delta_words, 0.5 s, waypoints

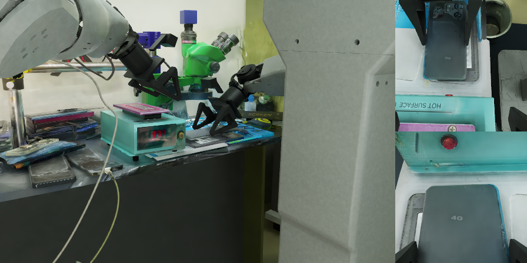R 19 241 974, -64 59 -49, -58 5 82, 75. L -75 132 878, 54 74 40, 60 0 -80, 89. Camera 273, 0 25 97, 100 0 0

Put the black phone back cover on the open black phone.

R right 1 up 2 away 2 cw 1 close 12 L right 0 tipaway 0 close 1
